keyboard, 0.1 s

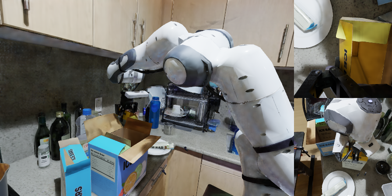R -101 274 806, 3 100 0, -75 2 -66, 68. Camera 478, 1 17 99, 100 -7 0

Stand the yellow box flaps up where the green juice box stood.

> f3 x1
